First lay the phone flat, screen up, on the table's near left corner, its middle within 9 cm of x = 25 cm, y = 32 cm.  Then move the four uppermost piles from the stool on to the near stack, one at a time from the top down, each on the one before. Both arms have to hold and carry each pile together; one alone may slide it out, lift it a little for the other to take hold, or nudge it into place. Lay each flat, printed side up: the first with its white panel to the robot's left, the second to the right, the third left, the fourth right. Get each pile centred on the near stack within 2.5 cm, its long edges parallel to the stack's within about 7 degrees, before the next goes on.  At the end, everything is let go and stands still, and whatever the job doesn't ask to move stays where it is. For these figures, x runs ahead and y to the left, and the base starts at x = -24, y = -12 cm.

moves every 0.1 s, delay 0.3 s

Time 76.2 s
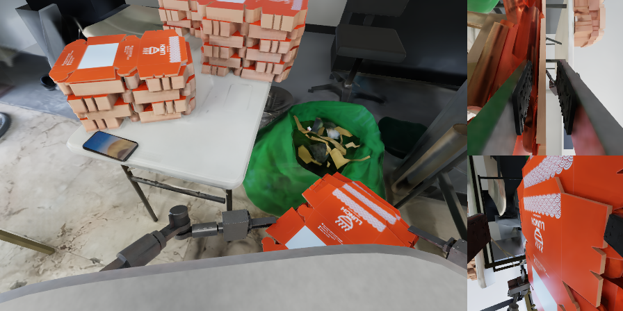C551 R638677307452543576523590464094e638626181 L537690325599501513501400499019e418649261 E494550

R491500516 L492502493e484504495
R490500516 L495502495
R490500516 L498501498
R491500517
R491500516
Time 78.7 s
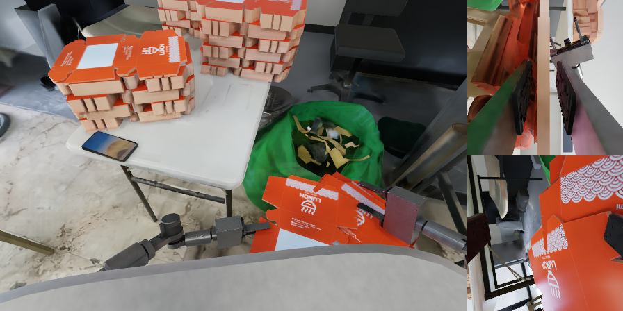C551 R615677347451542576523591465094e637644209 L532690321599501516501400500019e408652257 E494550

hold
R504495495500500500460 L500500499500500499482
R507490489500500500460 L500500500500500499482
R503487477501499501468 L500500500500500500495
R500485467502499503484 L500500499500500500495
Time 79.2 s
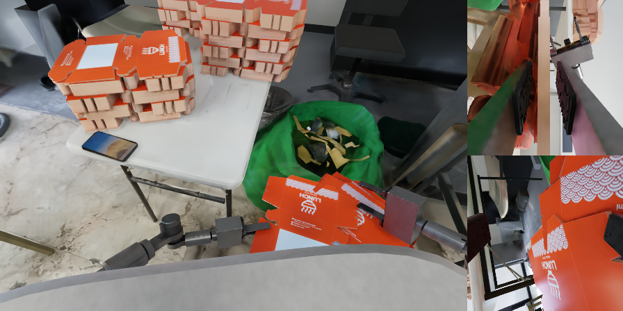C551 R614677346451543576523590464084e637643208 L532690320599501516501400500012e407652257 E494550

R488488457503499505494 L501499494500500500495
R477491449505498506500 L501496488
R471494443505498507500 L503498475500503500495
R468494440504499508500 L505500463500504500495e488506486
R467495439503500507500e443477455 L504500468
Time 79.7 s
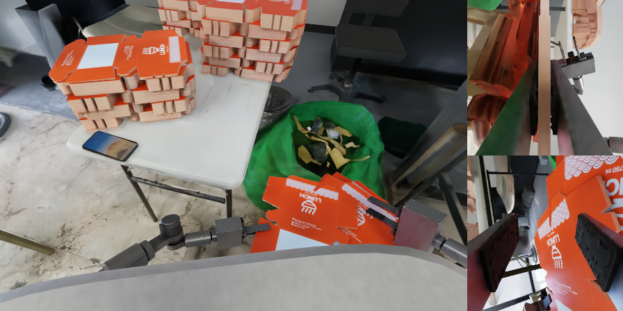C551 R613670330448537577520593469045e633637193 L532690319599501516501400500006e407653256 E494550

R467496440503501506500e440474459 L502501477500502500495
R466498440502502506500 L501501488
R465499440502502506500 L500500496
R464500442502503505500
R463501443502504505500
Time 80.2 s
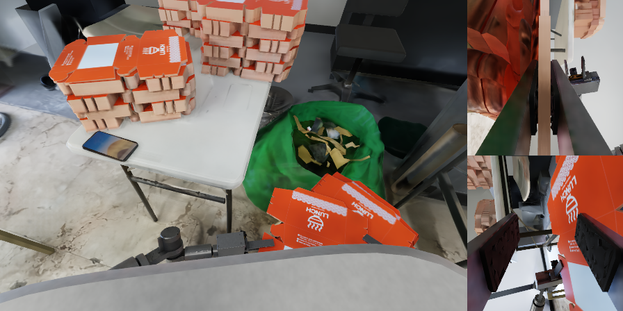C551 R595667298443524578510597477045e606626169 L534690306599501512501400500006e402655250 E494550

R461503443502504505500
R461505444502505504500
R459508448502506503500
R457510450502507503500e471471494
R455516458504510502500e476483500
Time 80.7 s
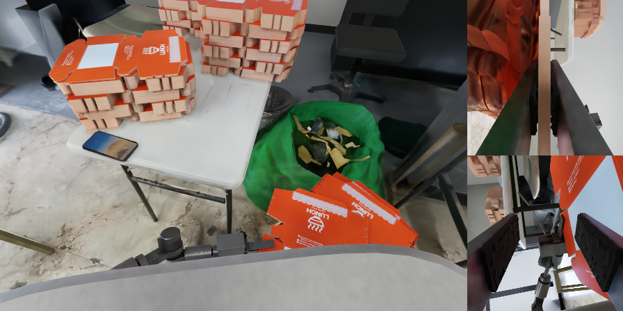C551 R575668266446515582501598483045e579607157 L534690305599501512501400500006e402655249 E494550

R454523464505512501500
R460529487506513499500
R466532507506513498500
R476529523506511498500e494534523
R485524533506509498500e500534522
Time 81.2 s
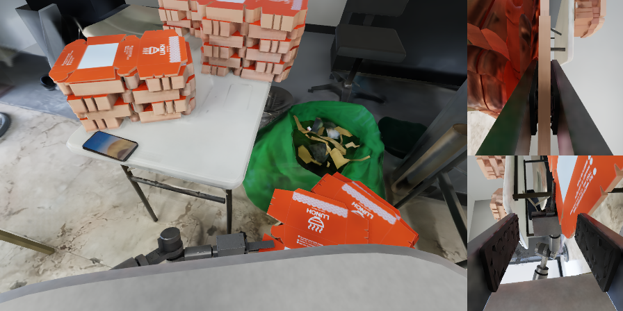C551 R552678243460508591498600491045e562599158 L534690305599501512501400500006e402655249 E494550

R489514534503505499500
R491504534
R494500526e503504501
R496499520e506504498
R498500510
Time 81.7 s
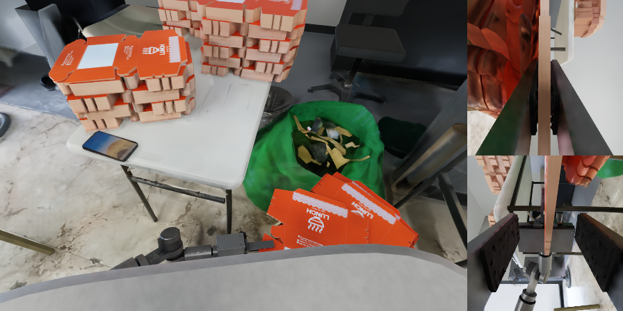C551 R541689256475501597501600499045e556613169 L534690305599501512501400500006e402655249 E494550

hold
hold
hold
R500500500501500500460
R500500500500500500460
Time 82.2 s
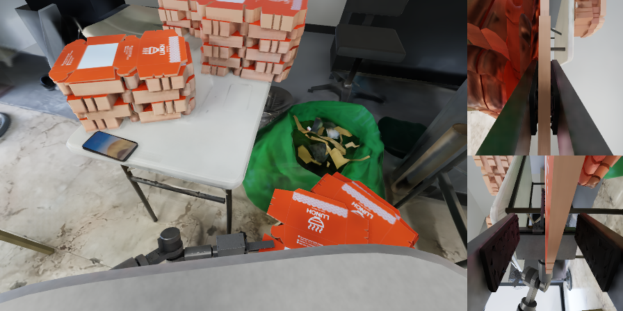C551 R539689263476500597500600500045e557614169 L534690305599501512501400500006e402655249 E494550

R500500500500500500477
R500499500501500500495
hold
hold
hold
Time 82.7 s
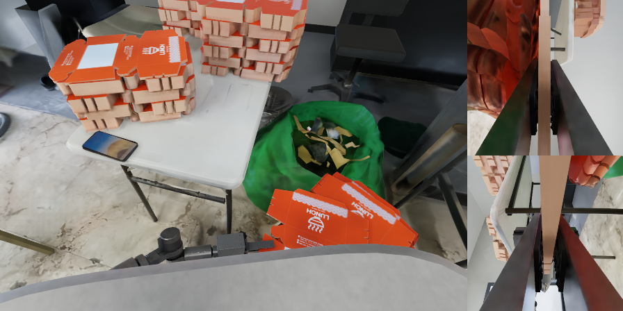C551 R539689263476500597500600500006e557614169 L534690305599501512501400500006e402655249 E494550

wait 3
R504495498500499500496 L502495498500502500495
R509490497500497500496 L504490496
R522481494500492500496 L511481489500506500495
R534475491500488500496e550484467 L517474483499510500495
R543471492500485499496e568486466 L522469482500511500495
R549469494500482499496 L525469481500512500495e514493516
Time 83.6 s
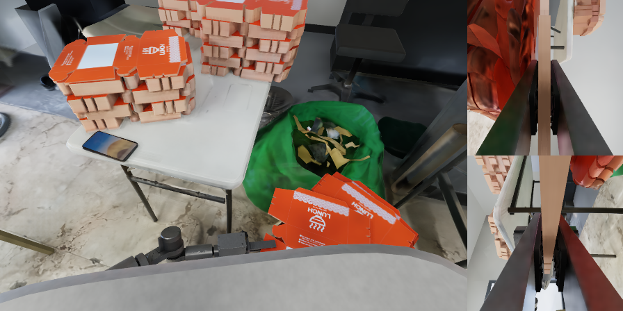C551 R542686262472500596499600500006e562612166 L536687304600501509501400500006e402655251 E494550

R550468500500481499496 L525467485500511499495e519494513
R549467505500481499496 L525465489501509499496
R545465512500481500496 L523462493500507500495
R543463517500482500496 L521461498500505500495e516492514
R538461524501482499496 L518460504501504500495e517494508
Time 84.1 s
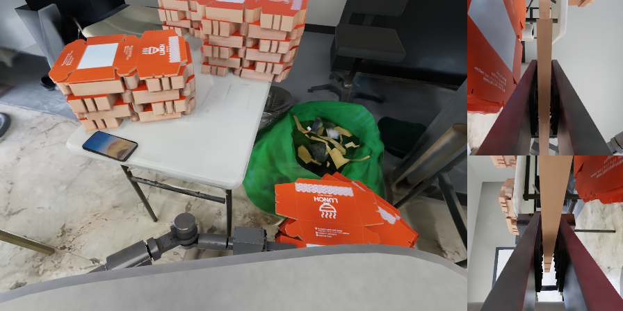C551 R566670261444500583500600499006e596606154 L548670296599500490501400501006e406651262 E494550

R534459529501482499496 L516459508
R527458534500483499496e566505533 L512457513
R522457538500484499496e560508540 L508457517501499500495
R515456541501485499496 L503457522501497500496e505494508
R510457544501486499496 L499457524501496500495e506497503
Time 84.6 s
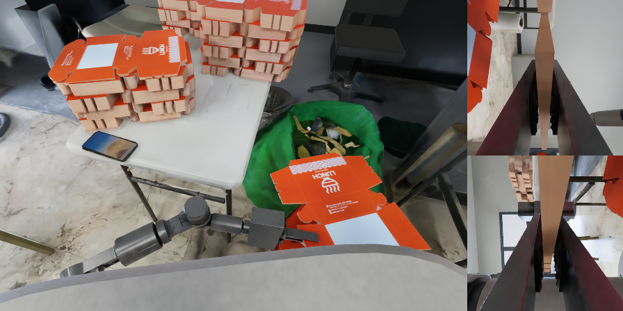C551 R586649273420500559499600498006e638605163 L558649298599501483501400502006e411645271 E494550

R503457547502487499496 L495458527501494500495
R498457548502488499496e538518565 L491458530501494500495
R493458549501490499496e528521568 L486459532501494500496e495492511
R488459551502491500496 L483460533502493500495e498496505
R483460551502493500496 L479463534501493500495
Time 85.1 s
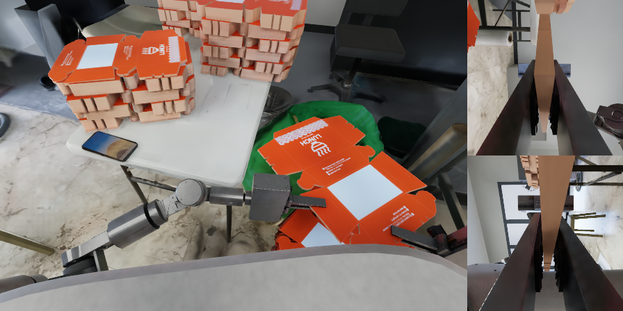C551 R592625296407500536500600498006e667610192 L557625312600501492501400502006e411640280 E494550

R480461551501494499496 L476464534501493500495
R475463552501495499496 L472465534501492500495e492494507
R472464552501496500496e489521580 L470467535501492500495e493496505
R469466552e480521578 L467469535501492500495
R465467551502499500496 L464470535501492501495
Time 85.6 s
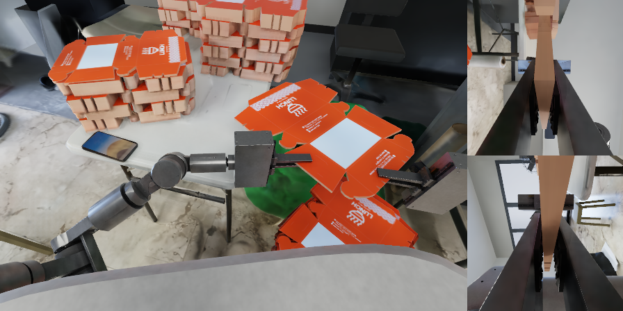C551 R582604322402500521500600499006e677619231 L546604331600500506500400501006e406634286 E494550

R462469550 L462473534501492501495
R459471549 L460474534501492500495
R456474547501503500496 L457477533501492500495
R455476546501504500496 L455479532501492500495
R453480544501504500496 L454482531500492500495
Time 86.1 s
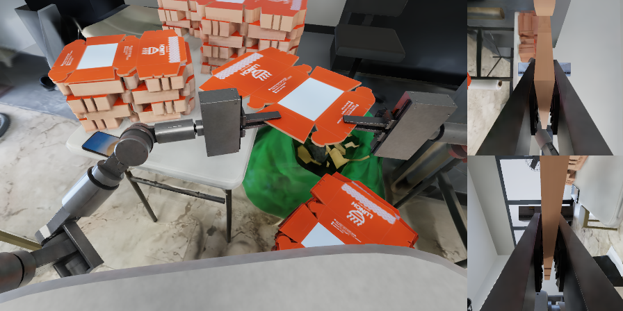C551 R564588348401500517500600499006e666626271 L526588351598500522500400501006e397630290 E494550

R451482544501505500496e458499546 L453485530501492500495
R450484542501506501496e456499541 L451487529501492501495
R448487541501507501496 L450489528500492501495
R447490539501508500496 L449493525500492500495
R446493538501509500496 L449495524501492500495
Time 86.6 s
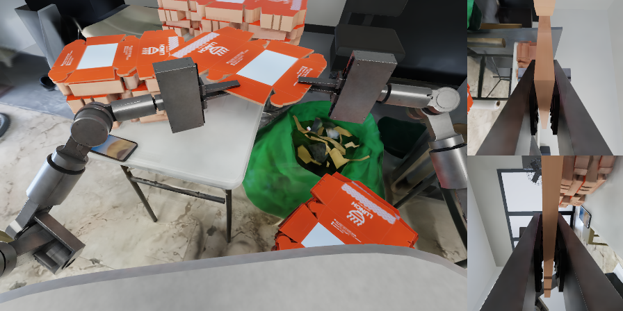C551 R538578373403501525500600499006e647625299 L501578368593500536500400501006e384626292 E494550

R446497538500510500496e448500523 L449499522500492500495
R445499536501510500496e442502519 L449501520500491500495
R444503535501510500496 L450504518501490500495e484508485
R444505534500511500496 L451507516500490500495e488510483
R445509532500511500496 L453511514500489500495
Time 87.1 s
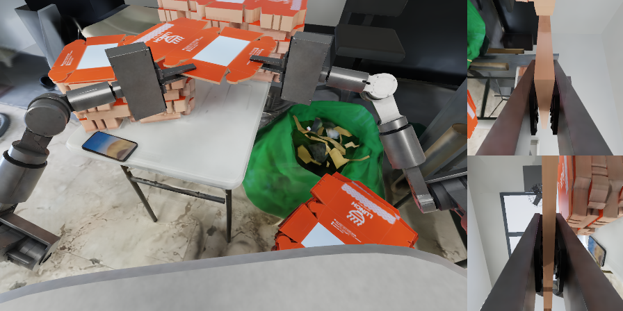C551 R509575394409501541500600499006e622623314 L473575381586501551500400501006e369624289 E494550

R445511531501511500496e431504498 L454513512500488501495
R450512527500510500496e431504492 L461515509500488500495
R454512523500509501496 L466515507500489500495
R468509515500505501496 L478511504500492500495
R481505508501503500496 L488506502500495500495
